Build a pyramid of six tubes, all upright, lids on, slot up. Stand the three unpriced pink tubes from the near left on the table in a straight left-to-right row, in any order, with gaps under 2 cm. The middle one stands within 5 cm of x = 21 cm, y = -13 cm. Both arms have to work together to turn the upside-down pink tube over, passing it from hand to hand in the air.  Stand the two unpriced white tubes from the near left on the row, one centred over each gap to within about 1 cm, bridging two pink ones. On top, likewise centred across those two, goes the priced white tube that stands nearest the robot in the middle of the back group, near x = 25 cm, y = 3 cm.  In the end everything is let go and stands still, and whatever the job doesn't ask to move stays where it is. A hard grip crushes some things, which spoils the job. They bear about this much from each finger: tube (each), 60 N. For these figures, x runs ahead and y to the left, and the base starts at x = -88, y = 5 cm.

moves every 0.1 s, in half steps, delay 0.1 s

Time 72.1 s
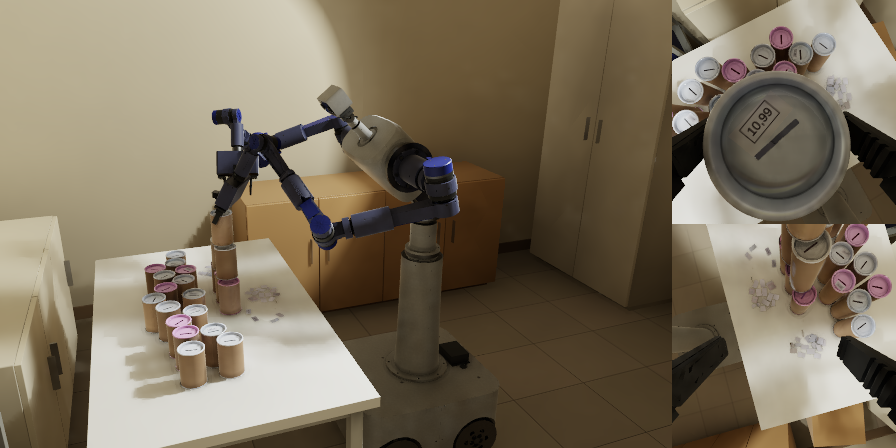C520 R412663766503591458400499492082e422651864 L404667713454588508517500599081e490657665

L502476501
L500452500
L500430500
L500420500
L524420487
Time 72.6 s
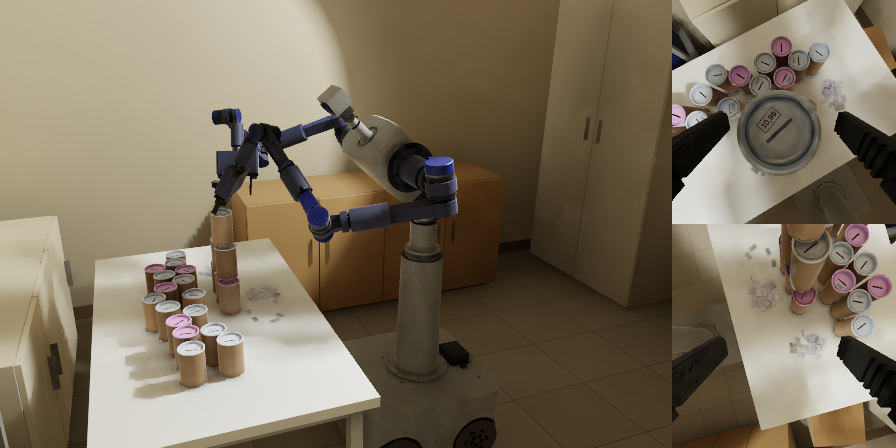C520 R412663766503591458400499492082e422651864 L404656713454588508517500599081e488651666

L547424474
L559432465
L564436463
L535464478
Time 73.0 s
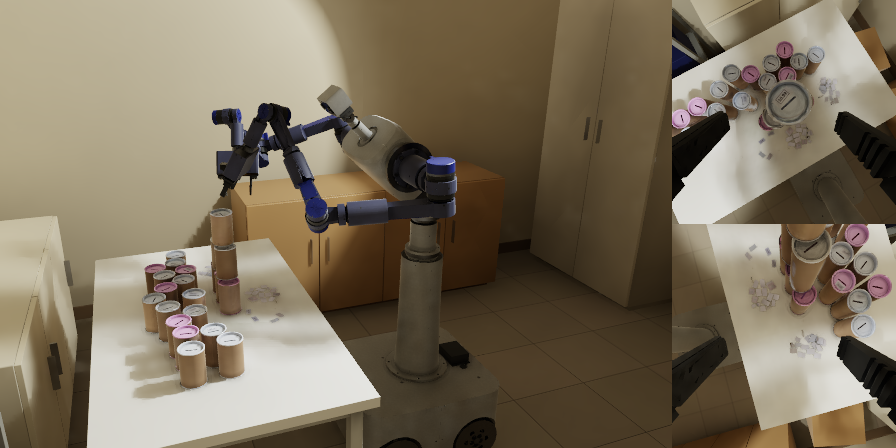C520 R412663766503591458400499492082e422651864 L415641708454588508517500599081e487644663

L506492494
hold
hold
hold
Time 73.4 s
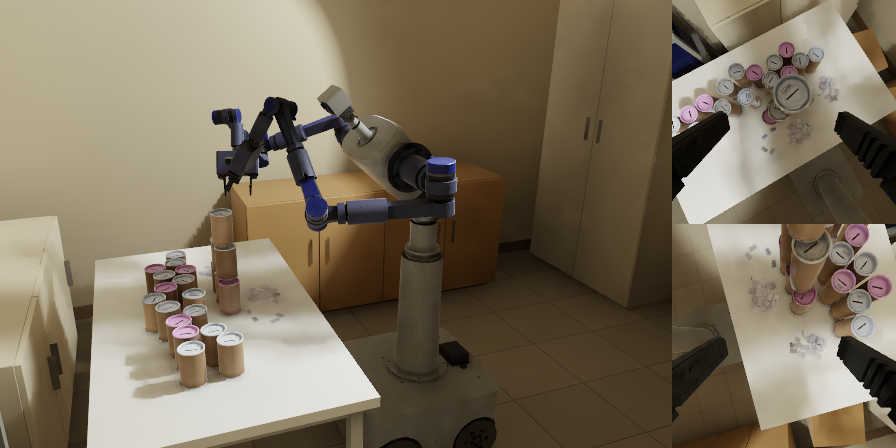C520 R412663766503591458400499492082e422651864 L418637706453588508517500599081e487642661

hold
hold
hold
hold
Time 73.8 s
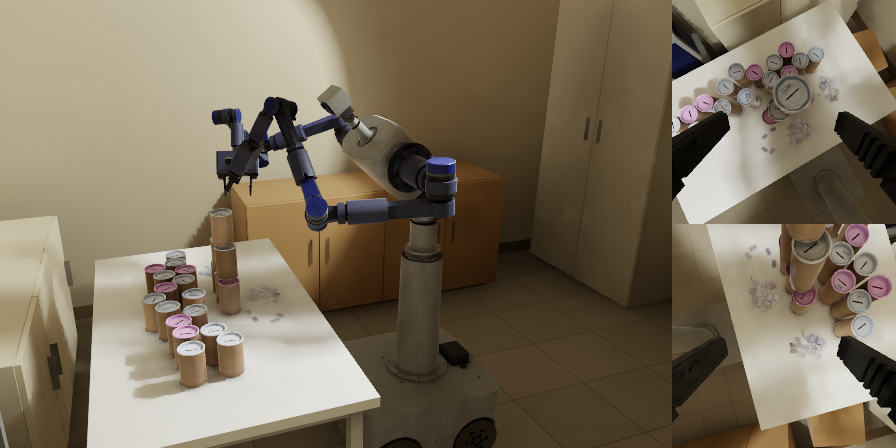C520 R412663766503591458400499492082e422651864 L418637706453588508517500599081e487642661

hold
hold
hold
hold
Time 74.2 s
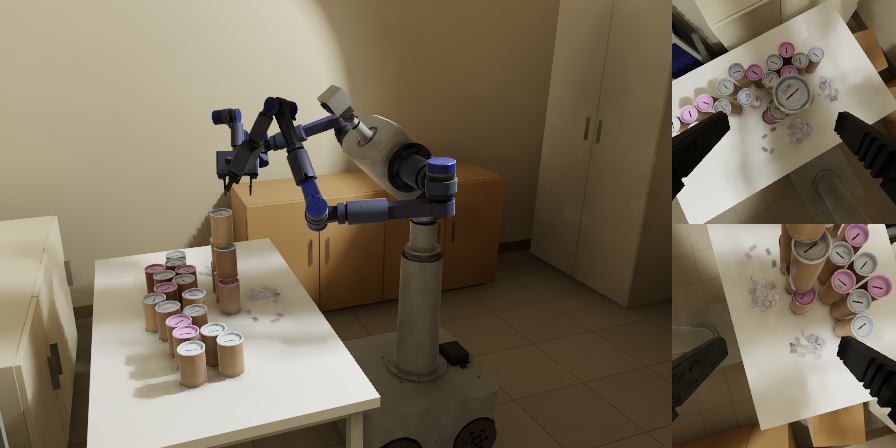C520 R412663766503591458400499492082e422651864 L418637706453588508517500599081e487642661

hold
hold
hold
hold
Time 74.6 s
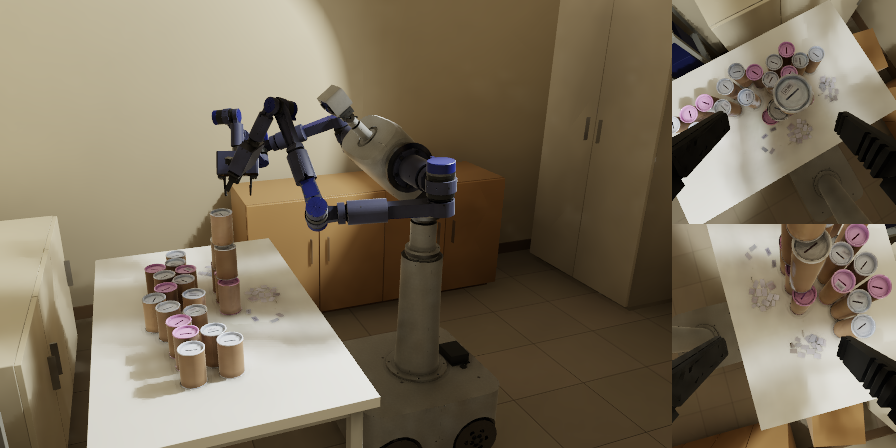C520 R412663766503591458400499492082e422651864 L418637706453588508517500599081e487642661

done
